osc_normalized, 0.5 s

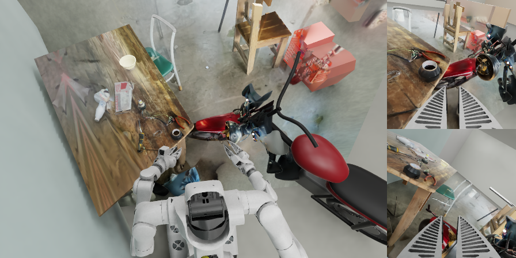R 421 -209 93, 89 34 -31, 46 -69 56, 29. L 419 102 105, 68 -45 -59, -44 -88 17, 24. Camera -139 37 1358, 48 -3 -88, -11 -99 -2

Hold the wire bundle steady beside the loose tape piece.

[0.263, 0.177, -0.296, -0.512, -0.120, 0.490, 0.50, 0.292, -0.492, -0.245, -0.076, 0.219, -0.395, 0.60]
